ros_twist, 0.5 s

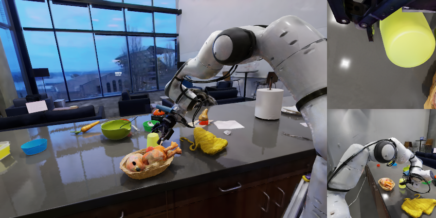R 660 48 49, 11 81 -58, -99 13 0, 88. Camera 37 500 424, 73 -63 -26, -66 -75 -6

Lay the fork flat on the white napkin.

twist: {linear: {x: -0.065, y: -0.135, z: 0.062}, angular: {x: -0.08, y: -0.08, z: 0.16}}
gripper: {position: 0.088}
